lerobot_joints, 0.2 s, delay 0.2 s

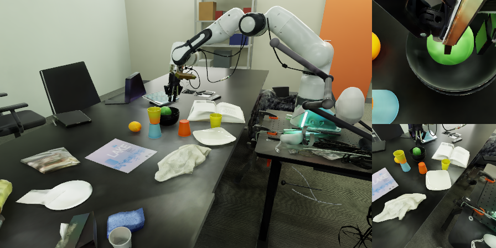R joints -9 54 3 -75 10 131 11, 761 -47 168, 8 18 -98, -42 -89 -19, 29. Camera 98 1264 614, 37 -85 -38, -92 -39 -1
{"j1.pos": -8.6, "j2.pos": 53.7, "j3.pos": 2.8, "j4.pos": -75.0, "j5.pos": 10.1, "j6.pos": 131.2, "j7.pos": 11.0, "grip.pos": 34}

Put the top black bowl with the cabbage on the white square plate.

{"j1.pos": -11.1, "j2.pos": 53.2, "j3.pos": 1.1, "j4.pos": -78.0, "j5.pos": 12.7, "j6.pos": 134.7, "j7.pos": 14.5, "grip.pos": 33}
